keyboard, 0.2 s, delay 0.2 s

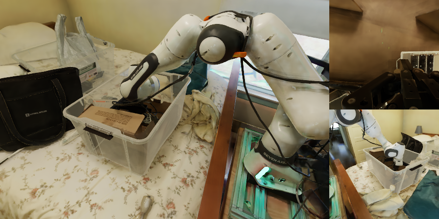R -125 683 712, -4 98 -17, -99 -1 17, 0. Camera 716, 3 62 79, 100 -5 0

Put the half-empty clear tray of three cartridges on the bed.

> r10 w1 i1 q7 j1 z15
